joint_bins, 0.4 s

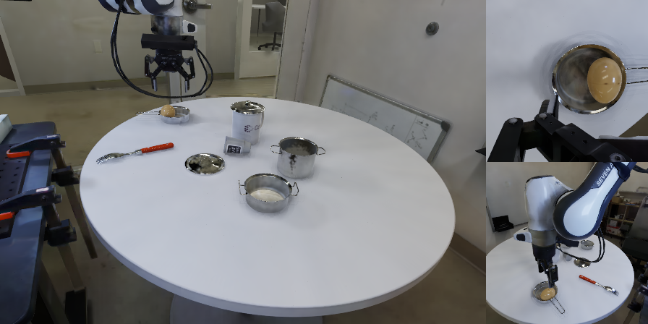R joints 16 33 14 -117 -15 147 -31, 510 300 93, -1 -1 -100, -95 32 0, 88. Camera 311 -599 393, 39 76 -52, 90 -43 6

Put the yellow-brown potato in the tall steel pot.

130 134 125 129 124 134 131 255
